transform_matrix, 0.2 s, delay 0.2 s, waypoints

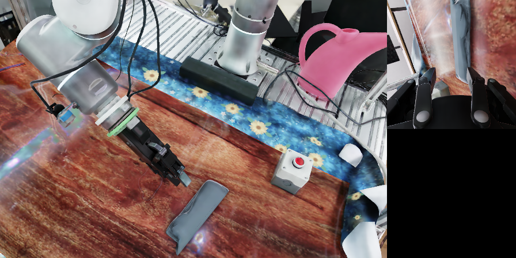R 557 92 75, 1 84 -54, -17 -54 -83, 44. Camera 852 210 692, -57 -22 -79, -50 86 12
matrix: 0.986 -0.169 0.007 0.557 -0.097 -0.536 0.839 0.092 -0.138 -0.827 -0.544 0.075; gripper: 0.044

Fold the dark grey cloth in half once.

matrix: 0.985 -0.172 -0.012 0.551 -0.114 -0.702 0.703 0.059 -0.129 -0.691 -0.711 0.137; gripper: 0.081
